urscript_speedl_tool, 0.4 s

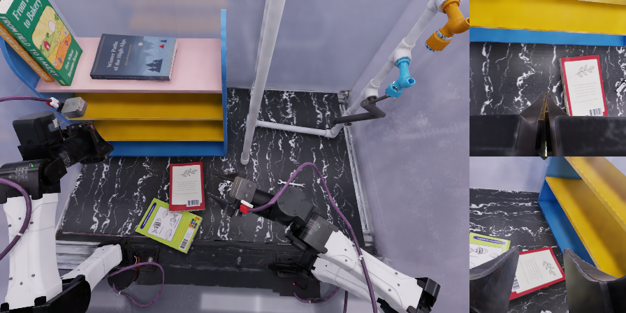R -38 571 195, -93 -2 36, 35 -28 90, 47. L -339 599 318, 14 64 75, 97 -23 1, 0. Camera 903, 2 90 44, 100 -2 0

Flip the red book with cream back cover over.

speedl(in_tool([-0.091, -0.030, 0.025, 0.18, -0.15, -0.63]), a=5) # right
rq_move(136) # right
speedl(in_tool([-0.080, 0.014, 0.048, -0.03, -0.32, -0.12]), a=5) # left
rq_move(255) # left
